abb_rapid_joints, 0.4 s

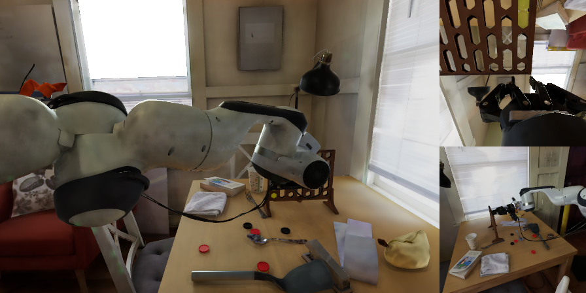R joints -35 80 48 -42 51 129 -110, 918 -93 262, 70 72 -5, -72 70 0, 45. Camera 187 -515 458, 70 68 -22, 69 -72 -3
MoveAbsJ [-35.3,79.5,47.7,-41.6,51.1,128.6,-109.9], vmax, fine, tool0;
g_MoveTo 44.6;

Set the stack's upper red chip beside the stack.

MoveAbsJ [-47.0,69.2,49.1,-62.8,54.8,132.3,-115.7], vmax, fine, tool0;
g_MoveTo 44.1;
